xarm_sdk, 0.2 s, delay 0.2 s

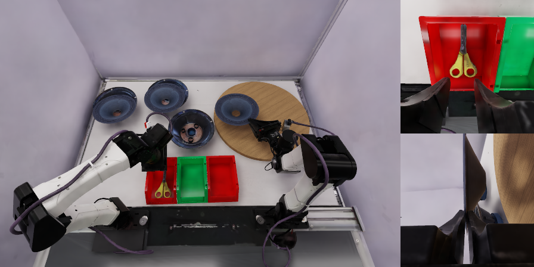R 381 -222 129, 93 36 -10, -9 -6 -99, 2. L 167 162 140, 33 -2 -94, 3 -100 3, 31. Camera -112 10 856, 51 -1 -86, -1 -100 0
right.set_servo_cartesian([381.3, -221.7, 129.4, -95.9, -1.2, -68.5])
right.set_gripper_position(19)
left.set_servo_cartesian([167.2, 162.0, 140.4, 178.1, -19.3, 2.4])
left.set_gripper_position(304)

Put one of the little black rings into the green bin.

right.set_servo_cartesian([382.0, -222.7, 130.1, -95.7, -1.1, -68.9])
right.set_gripper_position(1)
left.set_servo_cartesian([173.6, 157.3, 142.0, 178.1, -20.0, 2.0])
left.set_gripper_position(301)
